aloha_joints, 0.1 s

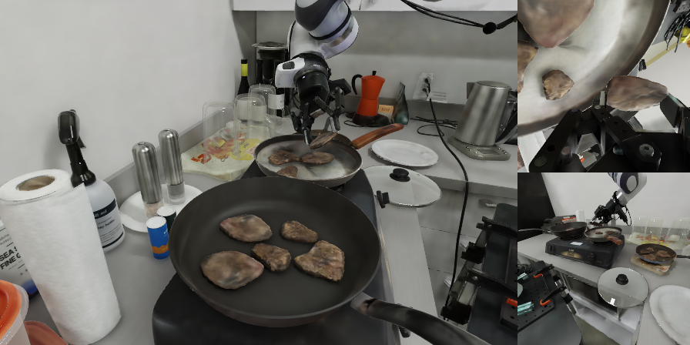R joints -32 45 35 -82 11 84 -88, 548 76 234, -57 54 -62, -80 -18 58, 64. Camera 257 649 481, 56 -68 -48, -77 -64 1
[-0.551, 0.783, 0.603, -1.438, 0.198, 1.459, -1.542, 0.73]

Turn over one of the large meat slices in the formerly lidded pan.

[-0.561, 0.707, 0.535, -1.553, 0.348, 1.517, -1.150, 0.28]
